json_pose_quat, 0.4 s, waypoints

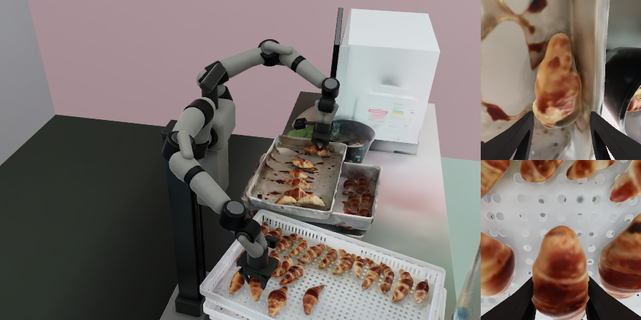R 357 -581 253, 1 0 -100, 98 -20 1, 38. L 435 133 300, -3 29 -96, 6 96 29, 49. Base. Camera 562 -1493 1318, -22 80 -56, 96 27 0
{"right": {"position": [0.357, -0.581, 0.253], "rotation": [0.002, 0.774, 0.633, 0.002], "gripper": 0.038}, "left": {"position": [0.435, 0.133, 0.300], "rotation": [0.019, -0.027, -0.989, -0.147], "gripper": 0.049}, "base": [0.000, 0.000, 0.000]}

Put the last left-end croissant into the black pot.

{"right": {"position": [0.358, -0.581, 0.244], "rotation": [0.001, 0.775, 0.632, 0.002], "gripper": 0.037}, "left": {"position": [0.436, 0.134, 0.290], "rotation": [0.019, -0.026, -0.989, -0.147], "gripper": 0.050}}
